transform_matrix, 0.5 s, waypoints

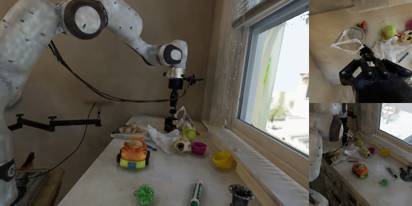R 641 274 108, 0 -1 -100, -44 -90 0, 33. Camera 329 -562 266, 24 96 -14, 97 -23 8
matrix: 0.897 -0.442 0.005 0.641 -0.442 -0.897 -0.005 0.274 0.007 0.002 -1.000 0.108; gripper: 0.033

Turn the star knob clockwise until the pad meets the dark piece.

matrix: 0.893 -0.451 0.002 0.640 -0.451 -0.893 -0.001 0.276 0.002 0.000 -1.000 0.107; gripper: 0.029
